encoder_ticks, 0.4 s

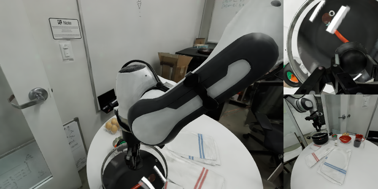R joints 30 60 -11 -78 13 136 -9, 667 268 192, -2 0 -100, -41 91 0, 47. Camera 449 519 631, 53 -71 -46, -80 -60 1
2392,2728,1923,1156,2199,3595,1942,47

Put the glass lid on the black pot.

2390,2774,1921,1214,2194,3564,1953,8
